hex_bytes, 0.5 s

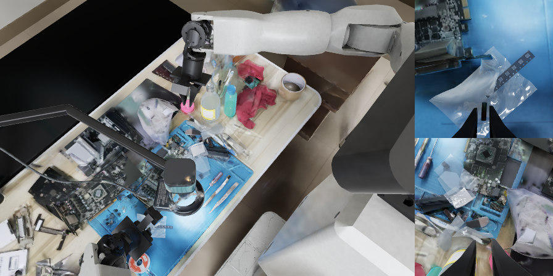R -57 772 485, -15 88 -45, -95 0 32, 16. L -180 924 140, 24 90 37, 70 11 -71, 12. Camera 941, 0 90 43, 100 0 0

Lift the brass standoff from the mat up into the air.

800800800800800800D048117FD80C800800800DCA
